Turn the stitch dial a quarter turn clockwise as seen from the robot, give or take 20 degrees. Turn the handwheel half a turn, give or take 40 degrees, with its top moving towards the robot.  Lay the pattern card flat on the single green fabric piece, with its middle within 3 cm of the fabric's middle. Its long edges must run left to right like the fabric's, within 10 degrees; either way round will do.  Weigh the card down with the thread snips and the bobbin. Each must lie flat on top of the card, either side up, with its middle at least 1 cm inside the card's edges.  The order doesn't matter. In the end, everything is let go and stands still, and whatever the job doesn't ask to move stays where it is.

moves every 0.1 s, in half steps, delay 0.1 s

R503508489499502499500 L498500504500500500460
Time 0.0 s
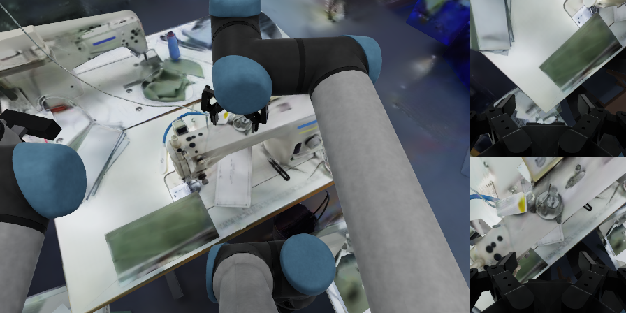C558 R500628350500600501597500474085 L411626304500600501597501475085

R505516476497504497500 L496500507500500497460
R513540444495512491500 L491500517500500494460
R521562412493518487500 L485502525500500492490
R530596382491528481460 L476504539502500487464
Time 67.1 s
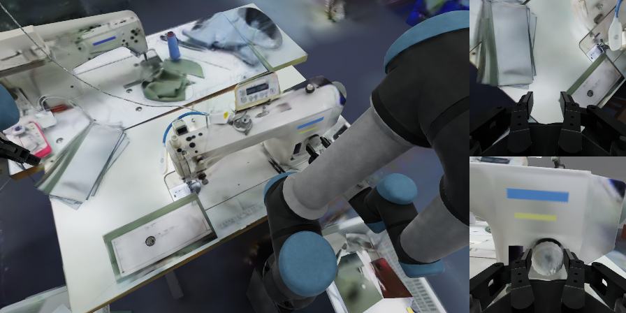C558 R564677374452500588588499548044 L381633330525595516594480473038

R504500502467500561500
R503500500467500561500
R503500500467502561500
R504502502467502561500
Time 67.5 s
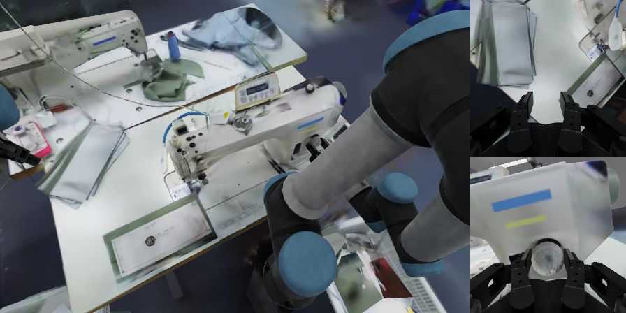C558 R564677374452500588584528546044 L381633330525595516594480473038

R503502503467502564500
R501502504467500564500
R501502504474500549500
R500502503483500532500
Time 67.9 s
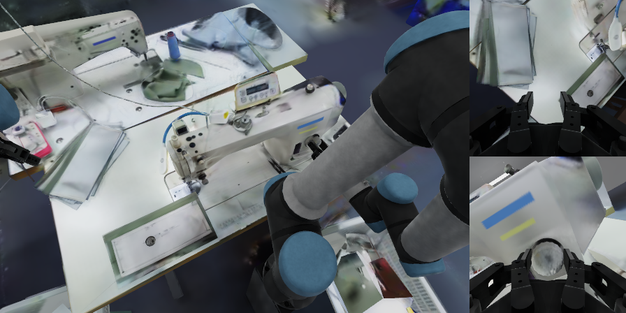C558 R565677374452500588574554540044 L381633330525595516594480473038

R501500501489500518500
R503500500495502510500
R500500500500500500500
R500500500500500500500
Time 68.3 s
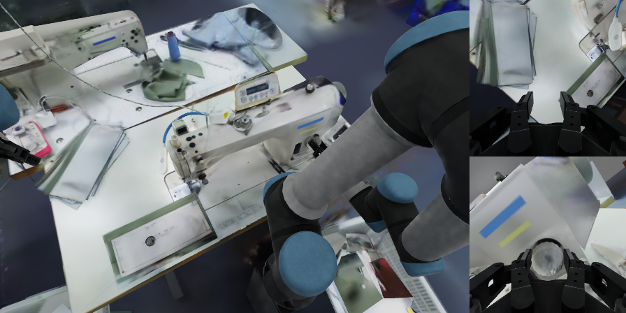C558 R565677375452500588569561538044 L381633330525595516594480473038

R499502499
R500502497
R502500496
R502498496
R503498497
R503498500
R501500501
R500502503
R500504503
R500504500
R501502499
R502500496
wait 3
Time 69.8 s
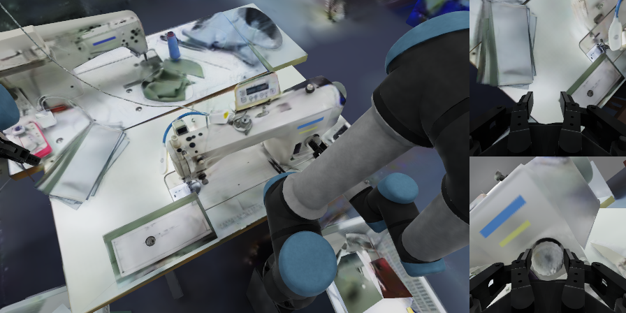C558 R565677374452500588569561538044 L381633330525595516594480473038

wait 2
R501500499500500500507
R501500499500500500507
R501500499500500500507
R501500499500500500507
hold
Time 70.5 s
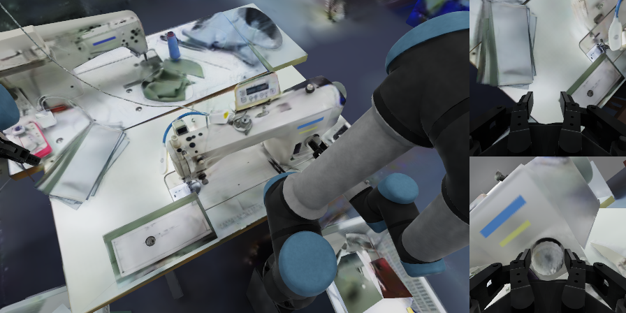C558 R565677374452500588569561538051 L381633330525595516594480473038

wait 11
R503500492
R509500483
R518500464
R527500447
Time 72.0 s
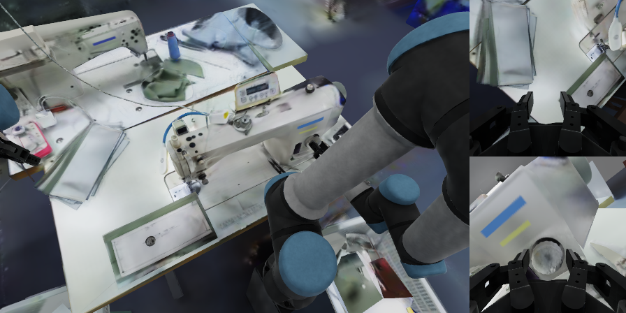C558 R566677373452500588569561538051 L381633330525595516594480473038

R523504440502498496500
R518508440502496493500
R485524443505486476500
R457540448508476459500
